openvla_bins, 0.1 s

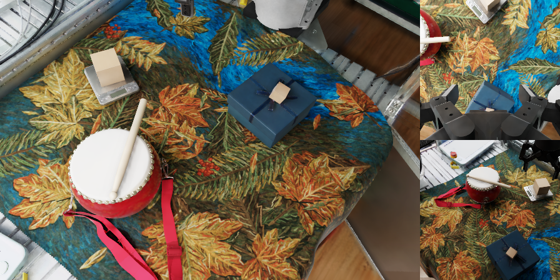R -27 -258 633, -3 47 88, 25 -85 46, 85. Camera 748, 3 -49 -87

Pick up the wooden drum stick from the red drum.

118 138 127 129 112 98 255
